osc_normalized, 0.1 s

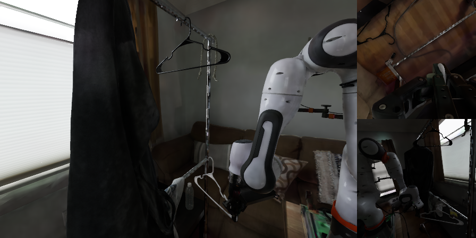R 341 26 323, 3 5 -100, 57 82 6, 6. Camera 216 601 854, 58 -79 -17, -81 -59 -1

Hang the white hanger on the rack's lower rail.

[0.006, -0.064, -0.046, -0.017, -0.023, 0.074, 1.00]
